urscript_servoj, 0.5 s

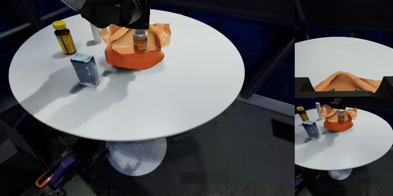R joints -9 116 67 33 -35 -11, 547 8 109, 86 45 -22, 47 -88 2, 41. Camera 149 -347 312, 53 40 -75, 64 -77 3
servoj([-0.1532, 2.0287, 1.1686, 0.5795, -0.6194, -0.1876])
rq_move(115)

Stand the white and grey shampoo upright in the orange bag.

servoj([-0.0087, 1.8305, 1.3608, -0.0628, -0.6262, -0.4565])
rq_move(83)
